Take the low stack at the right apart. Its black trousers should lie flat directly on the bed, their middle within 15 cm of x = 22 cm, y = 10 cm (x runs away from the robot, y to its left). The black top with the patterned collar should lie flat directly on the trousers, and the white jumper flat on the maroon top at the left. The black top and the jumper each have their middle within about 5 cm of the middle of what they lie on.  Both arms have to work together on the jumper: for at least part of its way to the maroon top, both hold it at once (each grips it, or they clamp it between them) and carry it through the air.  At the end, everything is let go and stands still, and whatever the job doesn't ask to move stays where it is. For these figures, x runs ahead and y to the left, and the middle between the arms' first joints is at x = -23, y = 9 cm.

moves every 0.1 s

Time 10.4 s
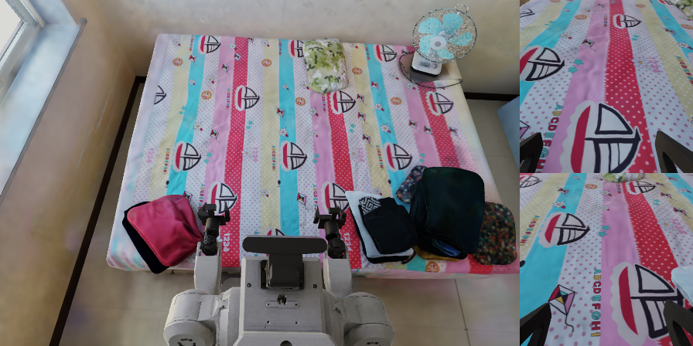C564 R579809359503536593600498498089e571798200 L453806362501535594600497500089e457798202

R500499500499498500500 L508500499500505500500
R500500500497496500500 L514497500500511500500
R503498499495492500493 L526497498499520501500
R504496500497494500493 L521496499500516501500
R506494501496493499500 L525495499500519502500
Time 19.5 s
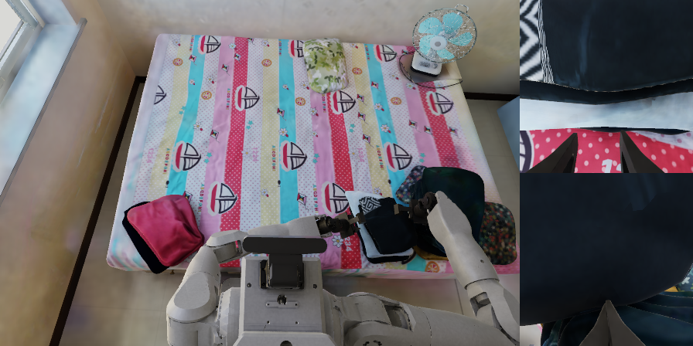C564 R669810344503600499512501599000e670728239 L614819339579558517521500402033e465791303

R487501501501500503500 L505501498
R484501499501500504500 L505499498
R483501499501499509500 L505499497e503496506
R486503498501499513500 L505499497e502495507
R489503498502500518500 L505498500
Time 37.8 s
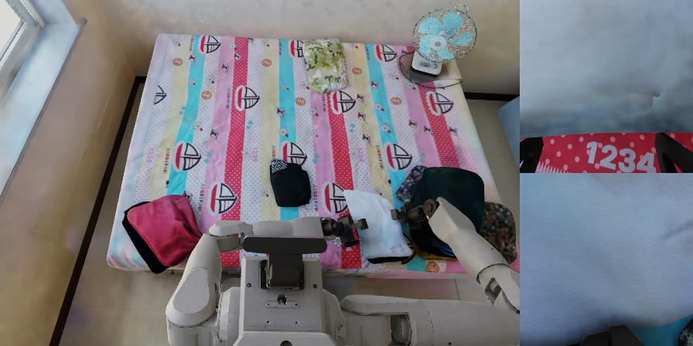C564 R657817341473596502503499600000e673708248 L613826333571570511516500401088e466784313

R487502496499499504500 L511483498501501495500e503495506
R488502497499499504500 L511482499501501495500
R487502497499499504500 L511483499501500495500
R487502497499499503500 L511483499501500495500
R489502497499499503500 L510484499501501495500
R489502497499499503500 L510485499501501496500
R489502497499498503500 L510485499501500496500
R489502497500498503500 L510485499501500495500
R489502497500499503500 L510485499501500496500
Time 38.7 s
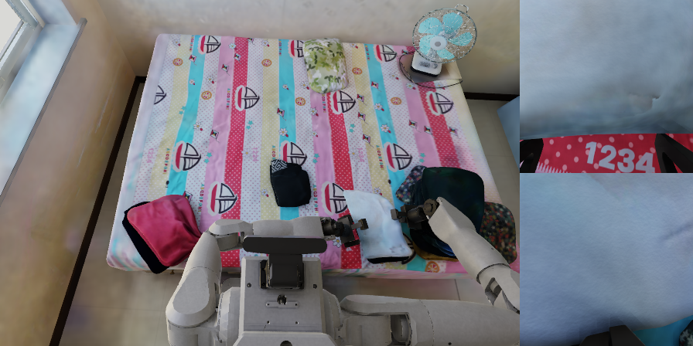C564 R657816342473596502502499600000e673708248 L613826333571569511516500401088e466783314

R489503497499499503500 L510485499500501496500
R489503496499499503500 L510485498500501496500
R489503496499499503500 L510485499501500496500
R489503497499499503500 L510485499501500495500
R489503497499499503500 L510485499501501495500
R482499498499499503500 L502481501501501496500
R474495500499499504500 L494477503501501496500
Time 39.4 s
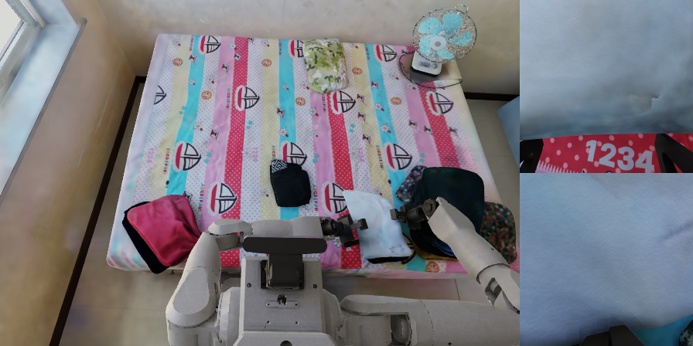C564 R656816341473596502503499600000e673708248 L612825333571570511515500401088e463783315

R455487505500498505500 L475471510500502496500
R441481510501498506500 L460465516500503495500
R429481514502497509500 L448466523501503495500e442474522
R425484517502495510500 L444469526502502496500e440470521
R423490518502493511500 L441475528502502497500
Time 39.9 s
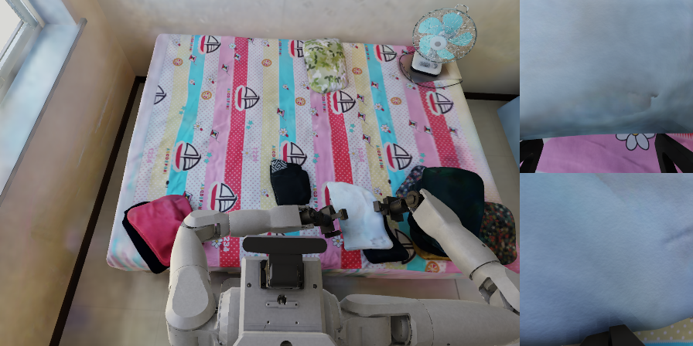C564 R632808349467594504500496600000e672713251 L588816342572569508512499401088e441775321

R421493521503492513500 L439478529501502496500e439470508
R420496522504491513500 L437482531501502496500e438470504
R419496523504491514500 L434482533501502496500e439469500
R417494523504491514500 L433482533502502496500e441468495
R417493522505491514500 L433482534502502496500e443468492
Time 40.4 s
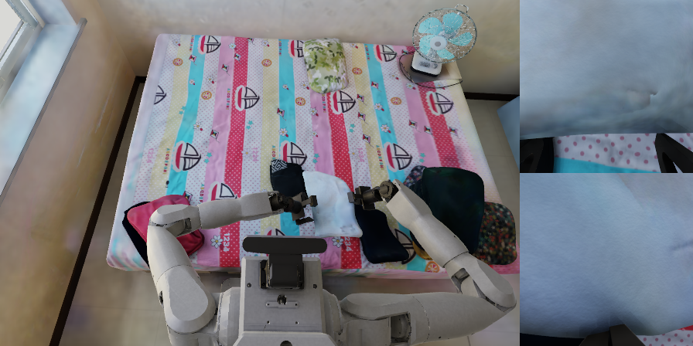C564 R601807362453588506489488599000e667733262 L557813355572569505509498400088e415762321

R417492523505491514500 L433481534502502496500e447468489
R418492522505491514500 L433482534502502497500e451469487
R418492522506491514500 L434483533502502497500e456471485
R419492522506491513500 L436484532501501497500
R420492518507491512500 L438487527
